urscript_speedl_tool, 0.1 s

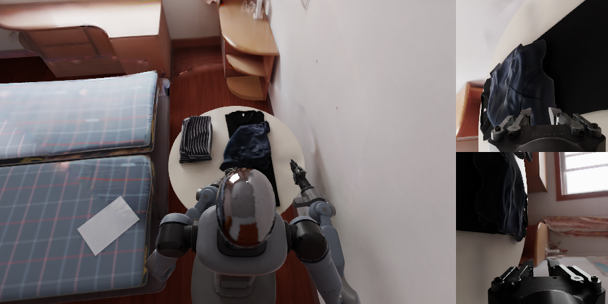R 324 1087 538, -24 24 94, 0 -97 25, 21. L 38 1152 522, 39 60 69, -3 76 -65, 28. Camera 1257, 0 88 48, 100 0 0

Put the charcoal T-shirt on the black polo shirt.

speedl(in_tool([0.000, 0.000, 0.000, 0.00, 0.00, 0.00]), a=5) # right
rq_move(201) # right
speedl(in_tool([0.002, -0.029, -0.030, 0.03, 0.00, 0.02]), a=5) # left
rq_move(186) # left
